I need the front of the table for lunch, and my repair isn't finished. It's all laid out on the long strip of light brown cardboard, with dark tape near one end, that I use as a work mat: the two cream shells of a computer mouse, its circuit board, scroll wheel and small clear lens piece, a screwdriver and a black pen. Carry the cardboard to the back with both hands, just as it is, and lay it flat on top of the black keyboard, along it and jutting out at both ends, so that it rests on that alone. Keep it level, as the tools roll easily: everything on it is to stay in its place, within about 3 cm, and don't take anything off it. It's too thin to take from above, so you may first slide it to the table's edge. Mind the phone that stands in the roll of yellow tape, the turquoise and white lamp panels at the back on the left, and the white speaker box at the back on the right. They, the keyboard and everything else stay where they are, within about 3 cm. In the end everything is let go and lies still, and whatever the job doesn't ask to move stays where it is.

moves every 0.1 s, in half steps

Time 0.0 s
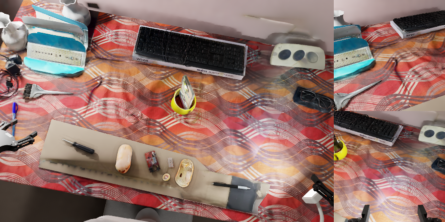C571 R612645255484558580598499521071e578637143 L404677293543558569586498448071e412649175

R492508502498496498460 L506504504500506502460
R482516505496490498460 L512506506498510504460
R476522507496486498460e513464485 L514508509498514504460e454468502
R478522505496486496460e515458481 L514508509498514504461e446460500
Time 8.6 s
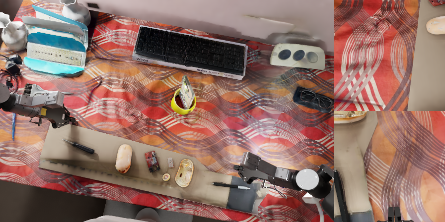C571 R576712265452585523542499591000e622600194 L428712308559581499499499400000e376623236

R500506500 L500506502
R500506498 L500506500
R500508498 L500506500
R498508500e501490522 L502508500
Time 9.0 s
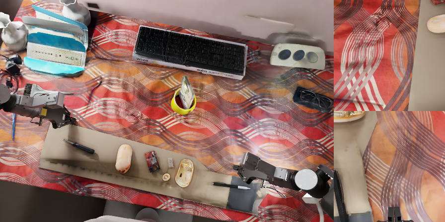C571 R576713265452585523542499591000e622599196 L428713308559581499499500400000e377623237

R500506498e501488520 L502506500
R500500500 L500500500
R500500500500500500500 L500500500
hold
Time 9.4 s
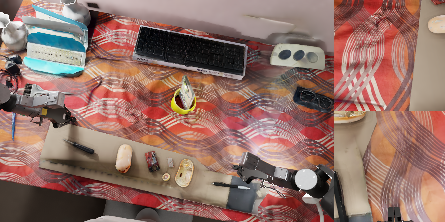C571 R576713265451584523542499591000e622598197 L428713308559581500499500400000e377624237

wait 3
R500502496 L500502498
R500502496 L500502496
R498502494 L498502494
R498504492 L498504492
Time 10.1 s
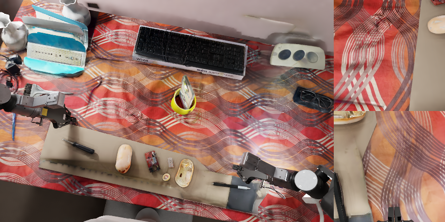C571 R575713265451584524543499591000e622598197 L428713308559581500499500400000e377623237

R498504492 L496504494
R500504494 L498504494
R500504494 L498504494
R500504494 L498504494
R500504494 L496504494
R500504494 L496504494
R500504494 L498504496
R500504494 L498504496
R500504492 L496502496
R500502490 L496502494
R500502490 L496502492
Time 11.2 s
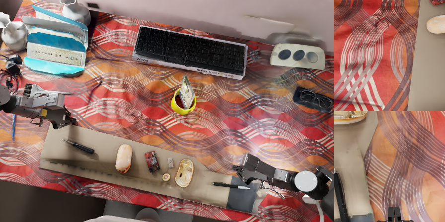C571 R575713265451584524542499591000e622599196 L428713308559581500499500400000e376623236

R500502488 L496502488
R499502486 L497502486
R497502482 L495502482
R497502480 L495502478
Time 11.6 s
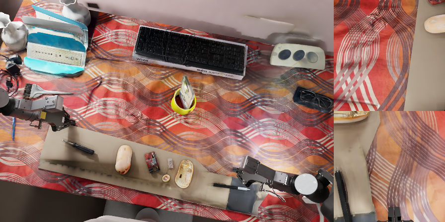C571 R575713262451584524542499591000e622601191 L428713305559581500499500400000e375620235

R497500478 L495502474
R497502476 L495502474
R497502478 L493502472
R497502478 L493502472
